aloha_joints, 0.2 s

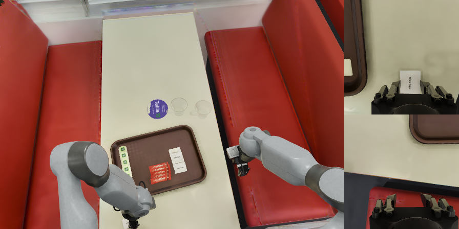R joints 59 51 -119 92 37 -14 -53, 487 -259 94, 0 0 -100, 95 30 0, 52. L joints -55 -83 132 -119 -114 32 -12, 264 200 12, -7 21 -98, -95 -32 0, 42. Camera 61 -6 1308, 50 3 -87, 4 -100 -1
[-0.958, -1.444, 2.302, -2.085, -1.988, 0.563, -0.205, 0.47, 1.025, 0.894, -2.078, 1.611, 0.652, -0.240, -0.928, 0.59]

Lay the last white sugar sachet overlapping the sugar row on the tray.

[-1.051, -1.432, 2.302, -2.146, -1.851, 0.568, -0.112, 0.00, 1.025, 0.894, -2.078, 1.611, 0.652, -0.240, -0.928, 0.60]
